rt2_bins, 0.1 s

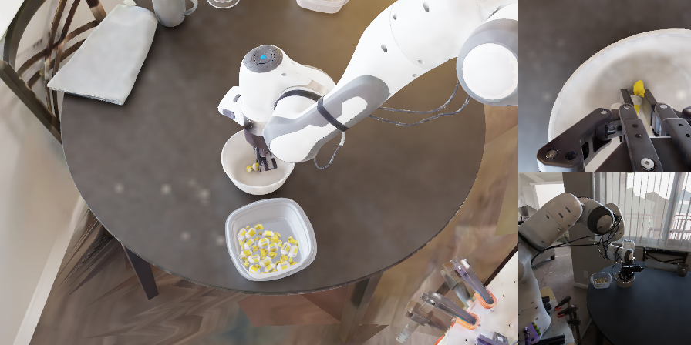R 652 102 32, 0 -2 -100, -89 45 -1, 16. Camera 163 580 1082, 38 -37 -85, -69 -72 0

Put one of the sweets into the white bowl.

0 128 128 126 128 128 128 254
